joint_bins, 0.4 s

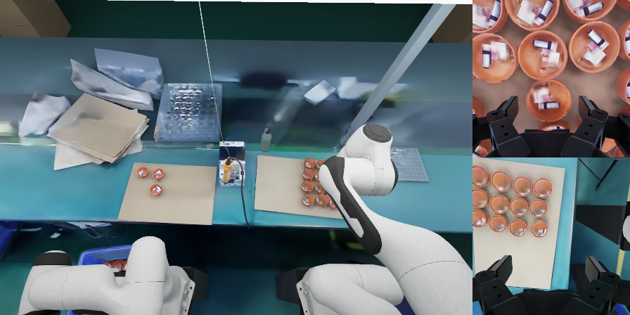R joints -1 -40 -1 -154 0 113 44, 325 -306 304, -2 2 -100, -100 0 2, 85. L joints 94 86 -2 -116 -4 202 52, -15 641 -353, 0 -1 -100, 1 -100 1, 72. Camera -13 33 1141, 47 1 -88, 1 -100 0

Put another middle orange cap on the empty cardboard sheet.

128 128 128 128 128 128 128 255 128 133 128 133 128 128 128 217
